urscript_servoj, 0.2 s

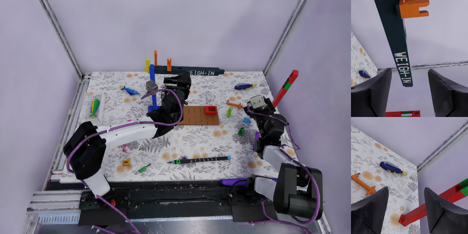R joints -12 63 18 49 -15 -36, 356 -358 217, 100 5 7, 0 -80 61, 53. L joints -54 95 68 27 -52 -82, 380 -25 329, 100 -3 1, -2 -14 99, 53. Camera -199 42 899, 57 -4 -82, -3 -100 2
servoj([-0.2104, 1.0988, 0.3075, 0.8521, -0.2631, -0.6320]) # right
rq_move(102) # right
servoj([-0.9394, 1.6519, 1.1791, 0.4754, -0.9096, -1.4249]) # left
rq_move(99) # left

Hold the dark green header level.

servoj([-0.2965, 1.1990, 0.2676, 0.9486, -0.2749, -0.4784]) # right
servoj([-0.9374, 1.7111, 1.1807, 0.5222, -0.9155, -1.5388]) # left
rq_move(97) # left
